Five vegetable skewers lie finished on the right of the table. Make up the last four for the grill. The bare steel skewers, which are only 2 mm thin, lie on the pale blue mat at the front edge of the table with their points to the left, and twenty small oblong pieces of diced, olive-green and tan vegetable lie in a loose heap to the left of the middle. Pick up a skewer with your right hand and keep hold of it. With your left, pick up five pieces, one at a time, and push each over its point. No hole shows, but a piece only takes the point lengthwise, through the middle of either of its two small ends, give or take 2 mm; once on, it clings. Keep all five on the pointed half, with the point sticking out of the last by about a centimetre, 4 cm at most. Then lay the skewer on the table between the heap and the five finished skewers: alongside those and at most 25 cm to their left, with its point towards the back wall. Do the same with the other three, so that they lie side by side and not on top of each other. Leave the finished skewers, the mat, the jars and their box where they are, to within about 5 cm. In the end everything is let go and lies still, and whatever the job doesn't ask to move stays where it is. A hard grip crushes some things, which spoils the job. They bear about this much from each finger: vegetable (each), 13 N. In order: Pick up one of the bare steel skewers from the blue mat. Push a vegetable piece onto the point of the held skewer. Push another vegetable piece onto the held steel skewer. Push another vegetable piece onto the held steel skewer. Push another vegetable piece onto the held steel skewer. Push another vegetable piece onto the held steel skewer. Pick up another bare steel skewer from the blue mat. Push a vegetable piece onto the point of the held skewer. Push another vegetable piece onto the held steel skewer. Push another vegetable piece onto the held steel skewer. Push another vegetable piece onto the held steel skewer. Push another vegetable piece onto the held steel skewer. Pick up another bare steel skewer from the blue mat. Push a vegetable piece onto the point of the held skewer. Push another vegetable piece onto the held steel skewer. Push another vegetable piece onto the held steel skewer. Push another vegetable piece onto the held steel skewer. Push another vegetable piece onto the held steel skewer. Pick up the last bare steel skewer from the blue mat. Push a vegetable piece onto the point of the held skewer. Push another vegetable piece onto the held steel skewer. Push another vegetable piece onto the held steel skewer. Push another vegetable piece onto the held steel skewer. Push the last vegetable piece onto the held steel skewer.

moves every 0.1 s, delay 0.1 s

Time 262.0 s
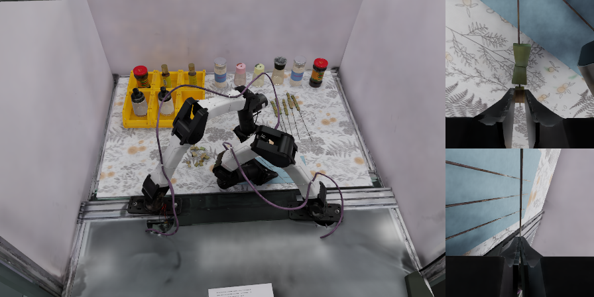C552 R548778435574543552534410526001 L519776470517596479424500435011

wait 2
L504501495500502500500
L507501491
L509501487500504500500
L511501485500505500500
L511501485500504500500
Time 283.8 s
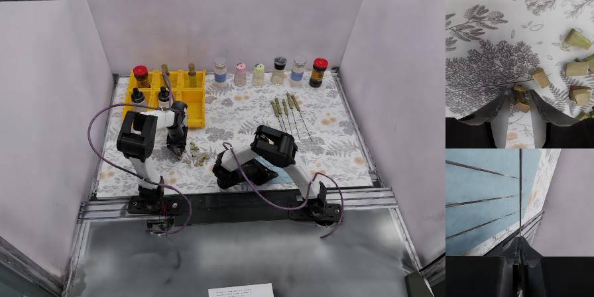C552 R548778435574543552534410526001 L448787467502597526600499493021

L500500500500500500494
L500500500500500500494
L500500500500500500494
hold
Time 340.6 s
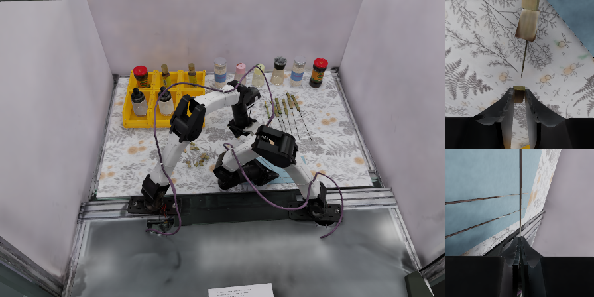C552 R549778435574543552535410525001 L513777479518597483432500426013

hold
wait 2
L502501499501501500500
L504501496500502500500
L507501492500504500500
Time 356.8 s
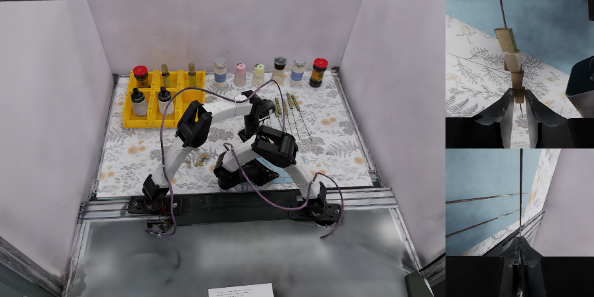C552 R549778435574543552535410525001 L523777465511597481416499445014

L505500497
L502500500
hold
L500500503
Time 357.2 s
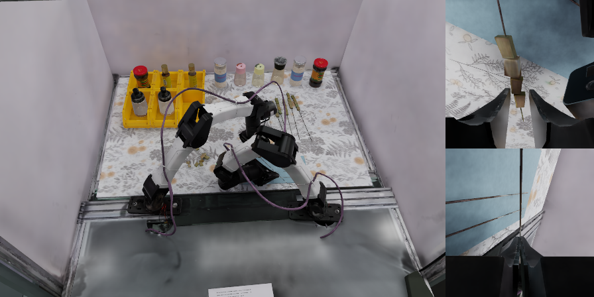C552 R549778435574543552535410525001 L524777464511597480415499447022

L498500505499497500500
L494500510500496500500
L490500516500494500500
L482492527500492499500
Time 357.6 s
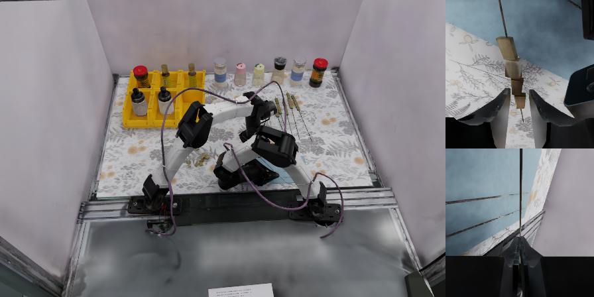C552 R549778435574543552535410525001 L524777464512597480416499446022

L474484536500490500500
L460480539500487499500
L448480535500486500500
L434492520499487501500
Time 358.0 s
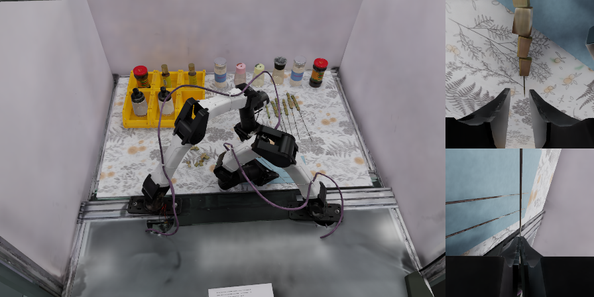C552 R549778435574543552535410525001 L519774473515597482421501438022

L427494509500487500500
L428495504502488498500
L433496507504488495500
L434501509505489495500
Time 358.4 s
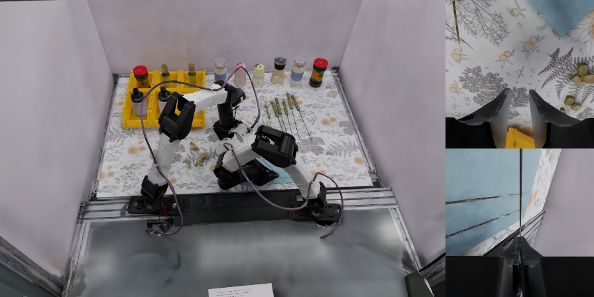C552 R549778435574543552535410525001 L494776475514597479434493425022

L433505509504489495500
L438506508504490496500
L444506508505492496500
L461508506505496497500
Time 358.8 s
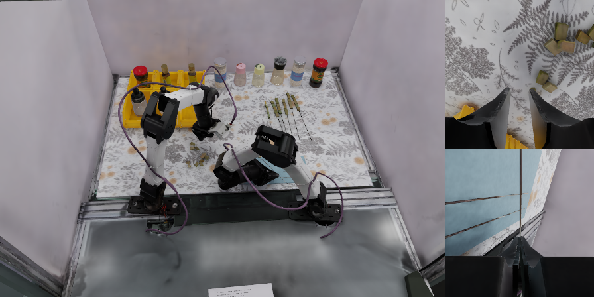C552 R549778435574543552535410525001 L473778477519597483447495415022

L475511504504499497500
L489507503504501498500
L495503502503502498500
L496499502503502498500
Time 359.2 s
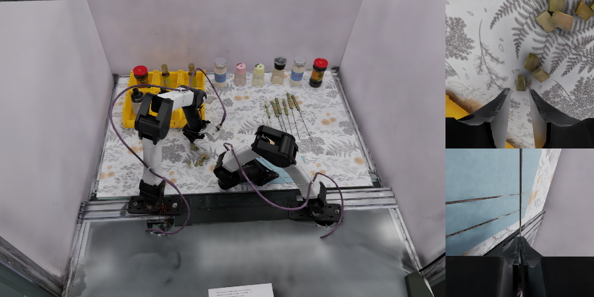C552 R549778435574543552535410525001 L466782478521597485450497413022

L496498500
L495498499
L494498499
L495498499
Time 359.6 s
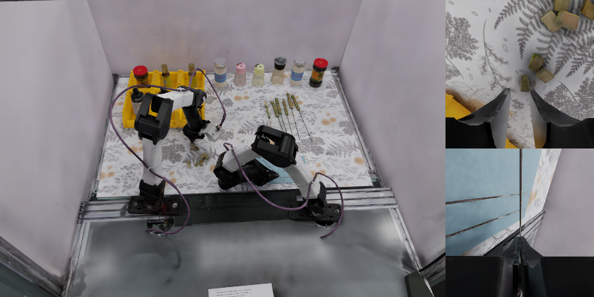C552 R549778435574543552535410525001 L466782479522597486450499414022

L497497500
L499498500
hold
hold
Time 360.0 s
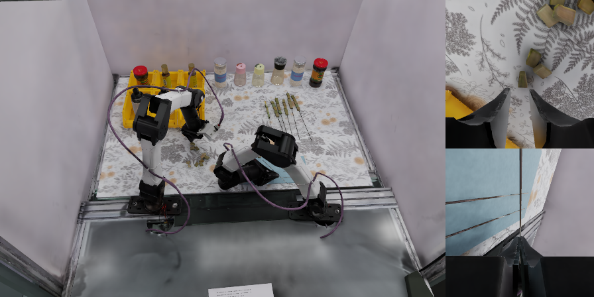C552 R549778435574543552535410525001 L465781478523597487449500414022

hold
L500503500
L501506501500499500500
L501509502
L501511503501499500500
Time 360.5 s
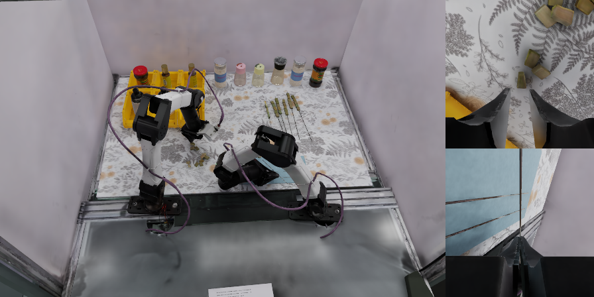C552 R549778435574543552535410525001 L465781478522597487449500414022

L502512504
L501514503
L501514502
L499514499498499502500
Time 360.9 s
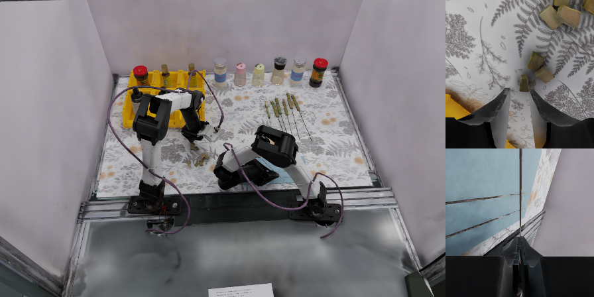C552 R549778435574543552535410525001 L465783479523597489449502414022

L498514495497499502500
L498512495496499502500
L498512496496499502500
L499509498497499502500
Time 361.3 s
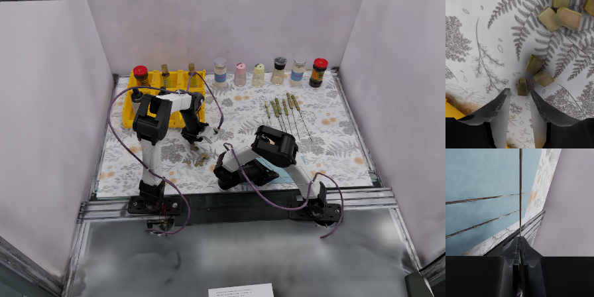C552 R549778435574543552535410525001 L465785478523597489449502414022

L499509498497499502500
L499509498497499502500
L499509498497499502500
L499508498498499502500
L500504500
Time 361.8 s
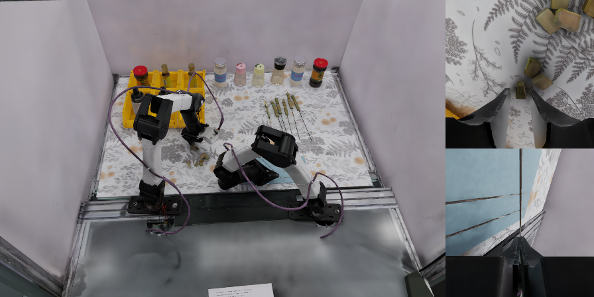C552 R549778435574543552535410525001 L465787478522597487449500414022

hold
hold
hold
hold
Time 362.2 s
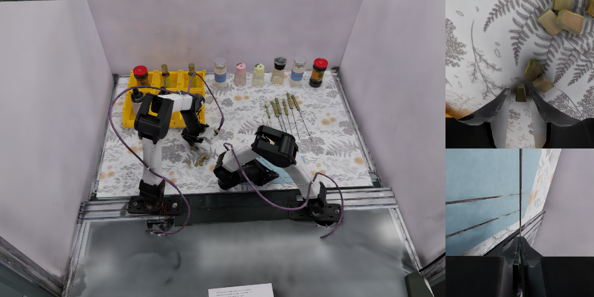C552 R549778435574543552535410525001 L465787478522597487449500414022

hold
L500500500500501501495
L499500500500501500495
L499499501500500500494
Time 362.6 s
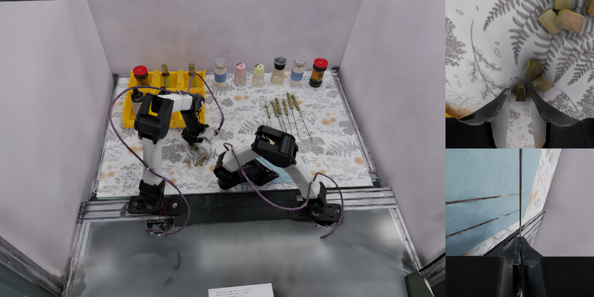C552 R549778435574543552535410525001 L464787478522597487450500413020

L500499501500500500494
L501499501500501500495
L501499501500501500494
hold
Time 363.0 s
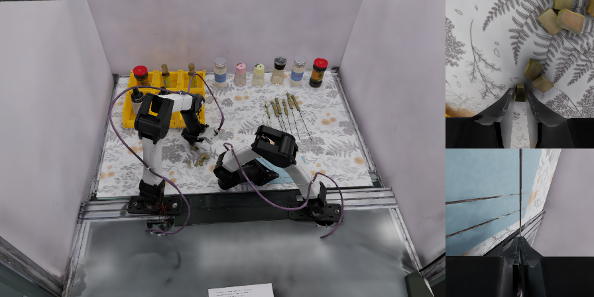C552 R549778435574543552535410525001 L464787478522597487450499413014

L500498501
L501498501
L501498501
L501498501
hold
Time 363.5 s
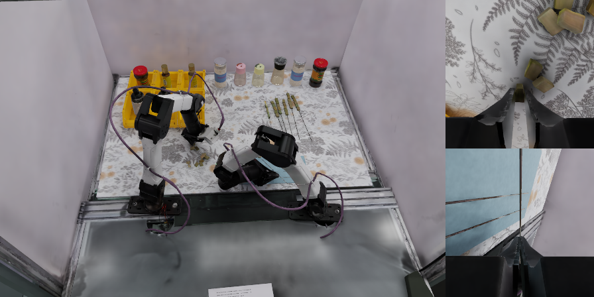C552 R549778435574543552535410525001 L464787478522597487450499413012

hold
hold
hold
hold
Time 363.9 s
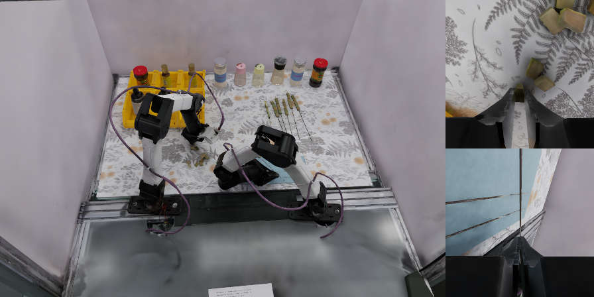C552 R549778435574543552535410525001 L465787478522597487450499414012

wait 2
L504486501
L508473501
L532472503501503500500
L553478501500506500500
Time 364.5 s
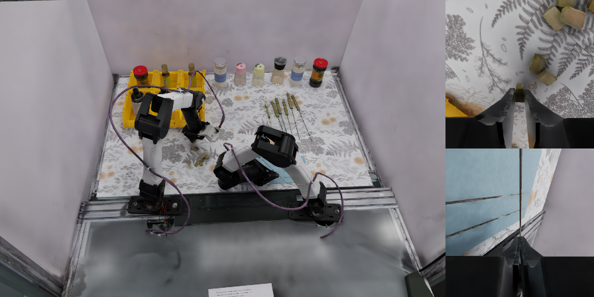C552 R549778435574543552535410525001 L465785479522597487449500414012

L570487499499508501500
L575495498497507502500
L571498499497505503500
L569496501498503503500
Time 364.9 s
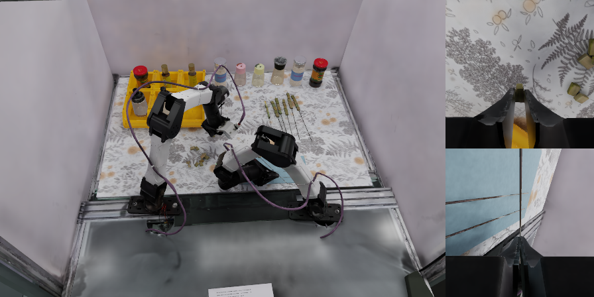C552 R549778435574543552535410525001 L486778482521597487438503421012

L556495498498502503500
L545496494498502503500
L526498486497502503500
L516499483497502503500
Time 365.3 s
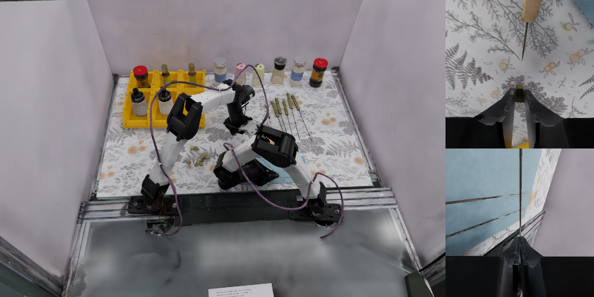C552 R549778435574543552535410525001 L510777483520597485431503428012

L505499486498500503500
L502499492
L500500497499497501500
L500500499500497500500
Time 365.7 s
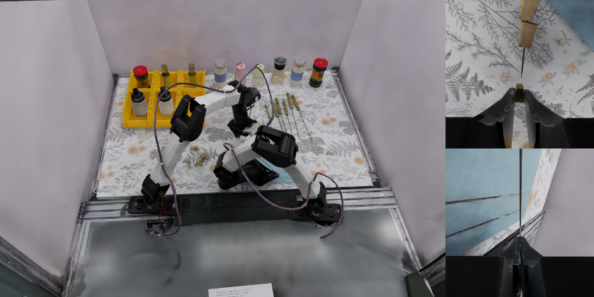C552 R549778435574543552535410525001 L513777479517597483429500430012

hold
hold
L502501497500499500500
L505501495
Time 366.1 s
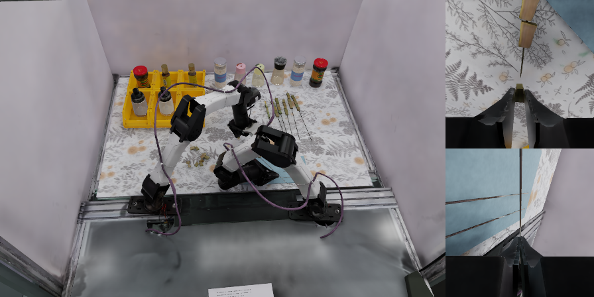C552 R549778435574543552535410525001 L513777479517597483430500429012

L508501491500502500500
L510501488500504500500
L513501485500505500500
L515501483500506500500
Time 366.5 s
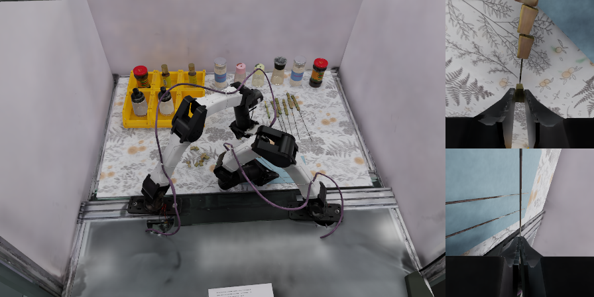C552 R549778435574543552535410525001 L515777476516597482429499430012

L515501482500506500500
L516501481500506499500
L512500486500504499500
L508500490499503499500
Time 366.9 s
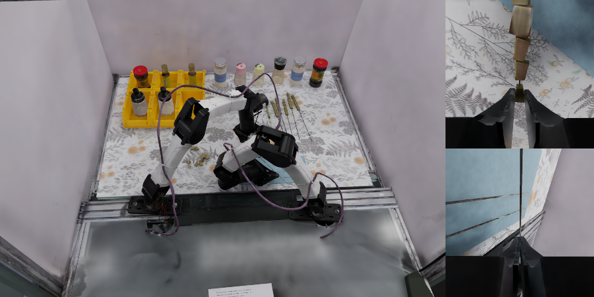C552 R549778435574543552535410525001 L519777472514597482425499434012

L505500495
L503500498
L503500498
L503500498
L503500498
L503500498
L503500498
L502499498
L502499499
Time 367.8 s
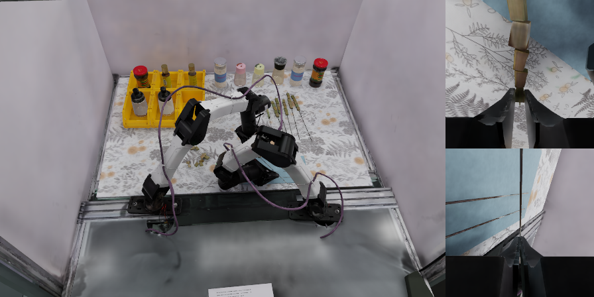C552 R549778435574543552535410525001 L520777470514597482424499435012

hold
hold
hold
hold
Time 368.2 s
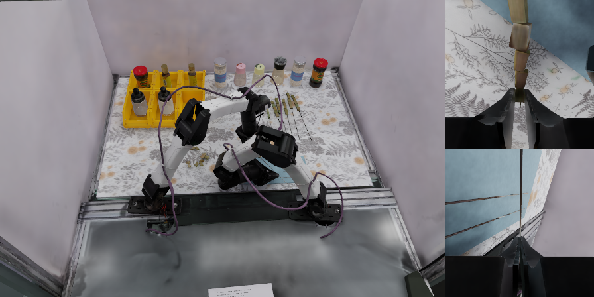C552 R549778435574543552535410525001 L520777470515597481424499435012

hold
L500500500500500500515
L500500500500500500515
L499500500500500500512
hold
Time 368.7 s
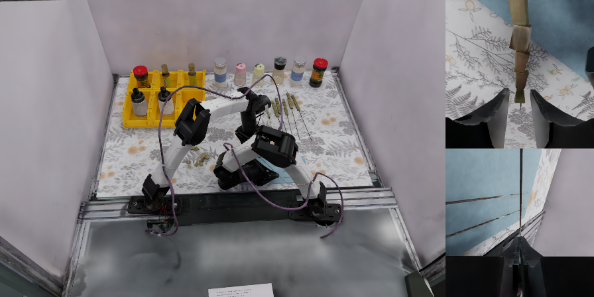C552 R549778435574543552535410525001 L521777470515597481424499435025

L498500501
L498500501
hold
L496500503501499501500
L495500506
L491501511501497501500
L487500515501495500500
L478489525501491500500
L470477535501487500500
L451479528498476497500
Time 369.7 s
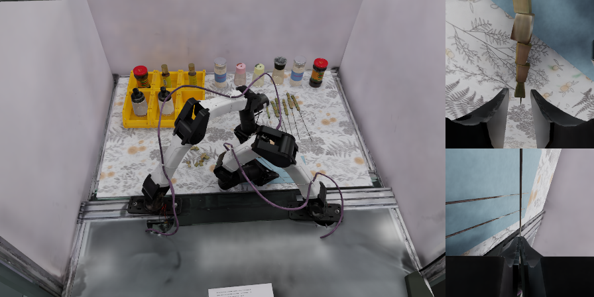C552 R549778435574543552535410525001 L519777472516597481425499434026

L437483516495466493500
L424496499492458489500
L426496495495453484500
R499500514495505507499 L435497498500451479500
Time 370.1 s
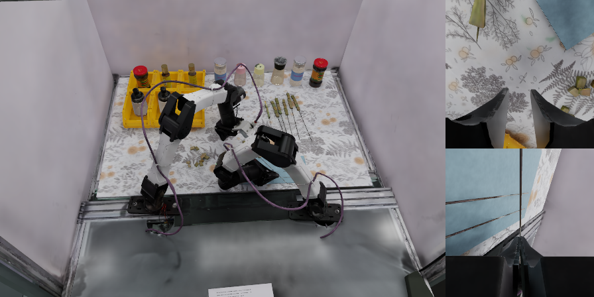C552 R549778435574543552535410525001 L496776475522595479450492414026

R498500527490510514499 L439500501502451478500
R496501545485516524499 L444504503504453478500
R492500555483519533499 L447505505505456480500
R488501559483519538499 L465509507506467484500
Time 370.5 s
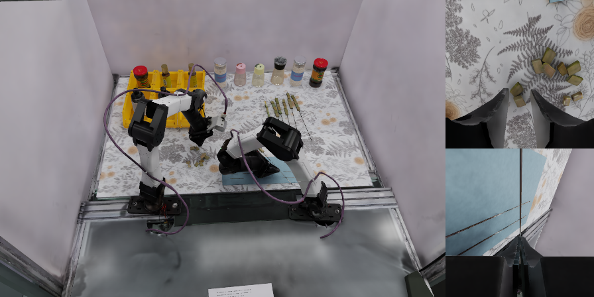C552 R550778443575555538547416527001 L472777471543590493495495400026

R485503558482517540499 L480511509506477487500
R483505557483515542499 L496508510505488491500
R482505557485515543499 L501504509504493493500
R481506558488513542499 L502498509504496495500
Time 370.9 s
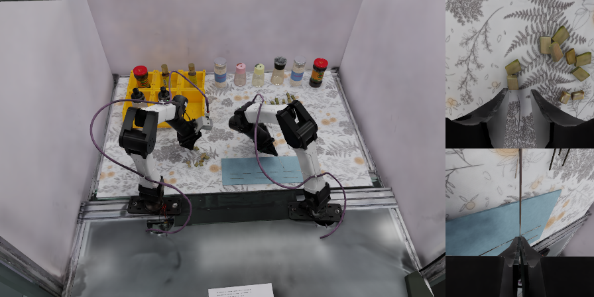C552 R550777462556582512579443522001 L464781471551586506517497401026

R480510558489512540499 L501498506503496496500
R479515556491507532499 L500499503502497497500
R478516556494504524499 L499500503501497497500
R479516546496500516499 L499499502501497498500
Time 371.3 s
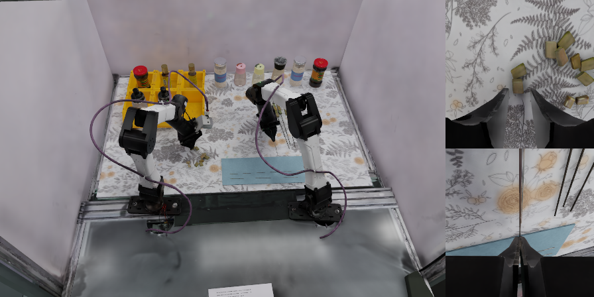C552 R549779481527596498596473510001 L465781472552585508518499402026

R482514537497498510499 L500498502
R489515520497498507499
R493514511498499505499
R496515505499499504499
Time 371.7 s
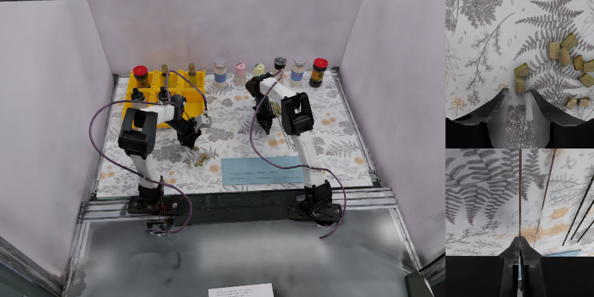C552 R545784492520598496597481511001 L465780473554584511520500402026

R496517505500500504499 L500501498
R496516505500500504499 L500501498
R496515505500500504499 L500501499
R496512506501500504521
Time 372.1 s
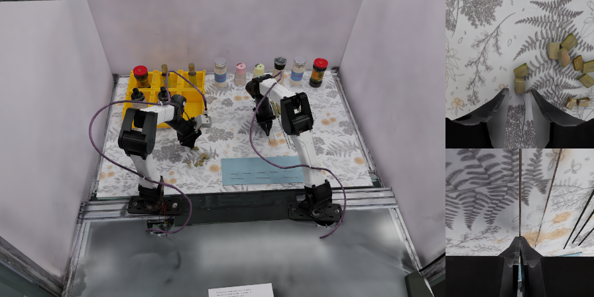C552 R545786491520598495597481512001 L465780472554584511521499402026

R496510506501500504521
R496509506501500504518
R496508506501500504500
R496508505500500504500
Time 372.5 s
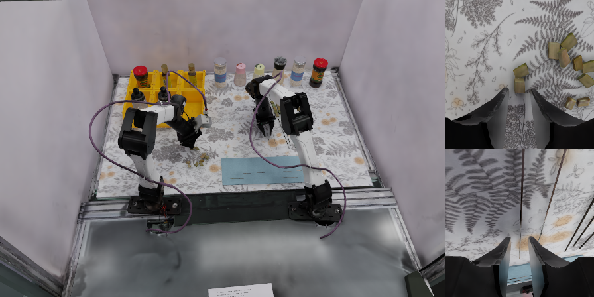C552 R544786492519598495598481512021 L465780472554584511521499402026

R498507503
R498505501
R499489498500499501500
R499476497500497500500
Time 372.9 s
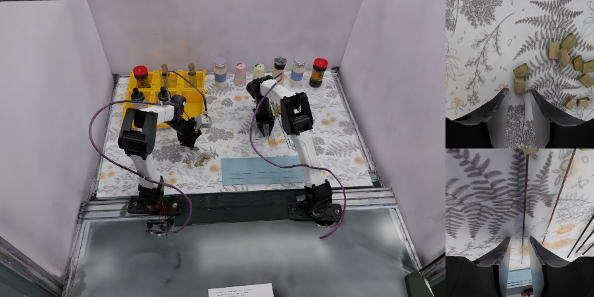C552 R544788493516599495598484512021 L465780472554584511521499402026

R502473477501480502500
R505472458502462504500
R508473435502443507500
R504473433505431512500
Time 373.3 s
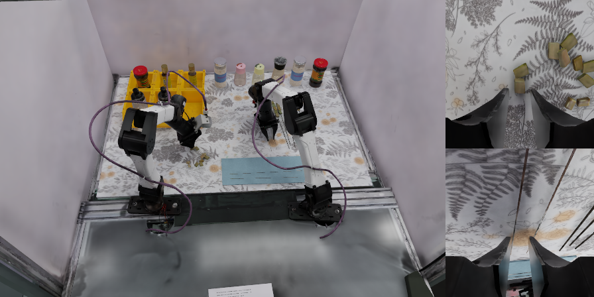C552 R547787487517598492596485523021 L465780472554584511521499402026

R500479437505423515500
R501484440504421516500
R502488443502423515500
R503491445500427513500
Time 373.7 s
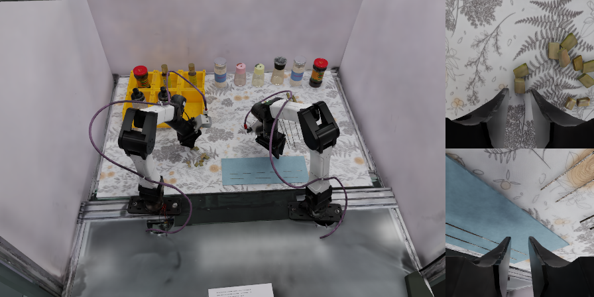C552 R553782457509600498556497583021 L465780472554584511521499402026

R499497462500443510500
R497504475500458507500
R495505490501475505500
R494503498501486504500
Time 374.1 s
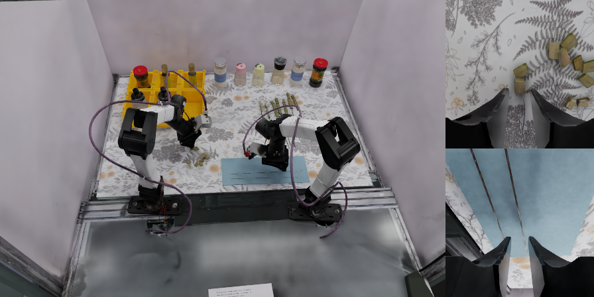C552 R555782443502600498505502600021 L465780472554584511521499402026

R493496502503492504500
R492493503503495504500
R493493502503497503500
R495493501502498503500
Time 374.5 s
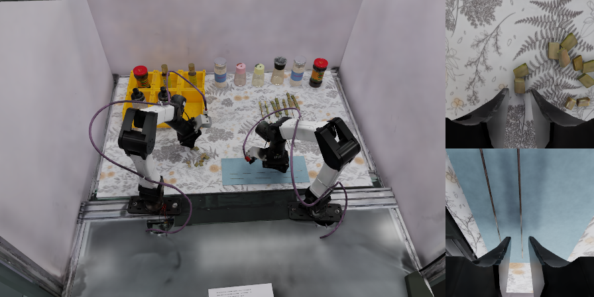C552 R555784443501600498497502600021 L465780472554584511521499402026

R496493501502499503500
R497495500
R498498500
hold
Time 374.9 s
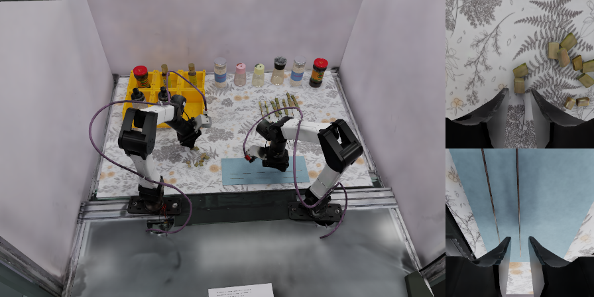C552 R554782443498600500496500600021 L464780472554584511521499402026

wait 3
R503504500
R505508500499499499500
R506509500
R506512499
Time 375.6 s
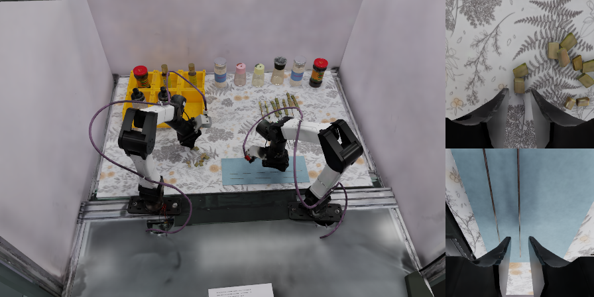C552 R554782443497600500495500600021 L464780472554584511521499402026

R506514499
R505514499
R505515500
R504515500
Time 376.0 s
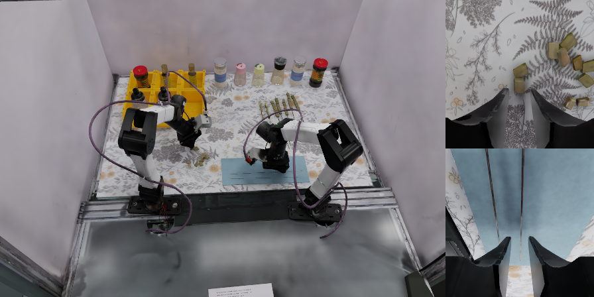C552 R554784443498600500493500600021 L464780472554584511521499402026

R504514500
R504511500
R504509500
R505507499
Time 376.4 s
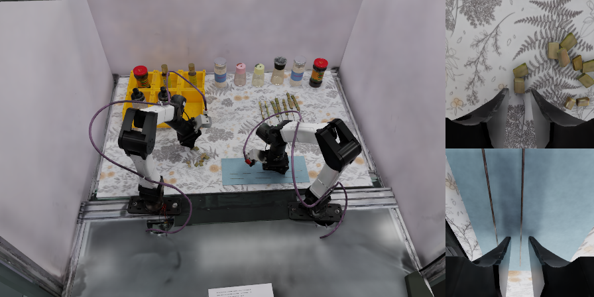C552 R554786443498600499493500600021 L464780472554584511521499402026

R505507499
R506507498
R506507498
R505506498
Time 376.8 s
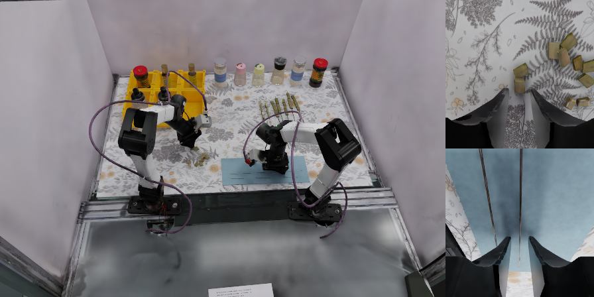C552 R554787443498600500493500600021 L465780472554584511521499402026

R503503499
R502502500
R502502500
R502502500500500500478
R502502500500500499478
